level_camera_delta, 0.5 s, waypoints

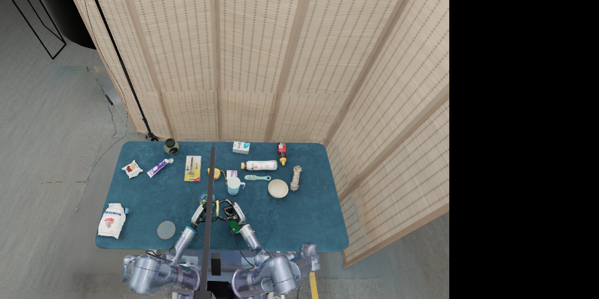R -26 1174 421, -88 -47 5, 4 5 100, 65, tips -30 87 120, -44 142 130, -41 81 83, -52 85 62, -65 76 51. L -40 1194 420, 94 -34 0, 2 5 100, 67, tips -16 84 129, -8 140 146, 11 77 95, 23 85 78, 40 86 69. Camera 1365, 0 83 56, 100 0 0

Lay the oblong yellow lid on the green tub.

R500500500500501500480 L500500500500500501515t500496503i499504500
